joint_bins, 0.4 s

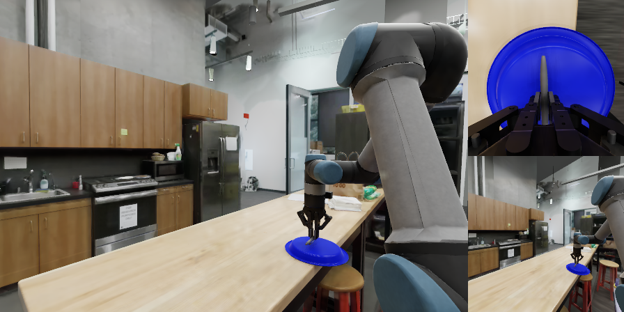R joints -235 -64 107 -132 -90 35, 437 -392 62, -1 0 -100, -100 1 1, 9. Camera 162 468 386, 61 -79 -4, -79 -61 2

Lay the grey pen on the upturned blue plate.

128 131 129 125 128 128 1
